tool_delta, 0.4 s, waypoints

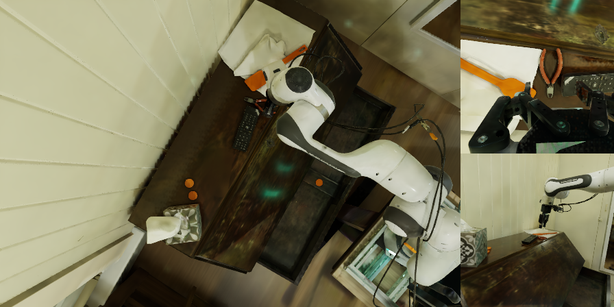R 132 1329 248, -13 99 4, -36 -1 -93, 73. Camera 1672, 0 100 5, 100 0 0

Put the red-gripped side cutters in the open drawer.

R515507577500504494493
